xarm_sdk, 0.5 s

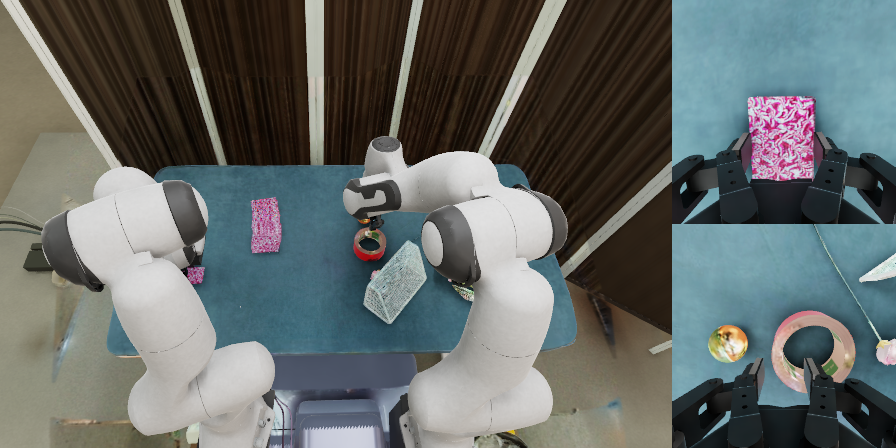R 547 -86 107, 0 1 -100, -97 -24 0, 36. L 382 463 21, -3 0 -100, -100 -8 3, 53. Camera -152 26 1131, 55 0 -83, 3 -100 3
right.set_servo_cartesian([546.5, -85.9, 107.3, 180.0, 0.6, -76.1])
right.set_gripper_position(361)
left.set_servo_cartesian([381.6, 462.7, 21.0, 178.4, 0.0, -85.7])
left.set_gripper_position(533)

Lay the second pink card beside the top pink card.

right.set_servo_cartesian([554.3, -80.4, 88.9, 179.8, 0.1, -76.1])
right.set_gripper_position(356)
left.set_servo_cartesian([383.2, 463.4, 16.6, 180.1, -0.4, -86.2])
left.set_gripper_position(534)
